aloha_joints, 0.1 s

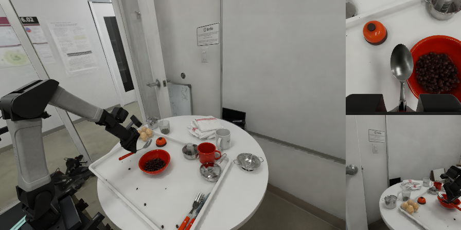R joints 20 109 59 -13 16 31, 373 105 104, 51 -12 -85, -26 -96 -2, 10. Camera 135 -518 575, 59 68 -44, 69 -70 -15
[0.341, 1.902, 1.026, -0.221, 0.286, 0.543, 0.14]

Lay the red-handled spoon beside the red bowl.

[0.216, 1.837, 0.974, -0.153, 0.151, 0.341, 0.00]
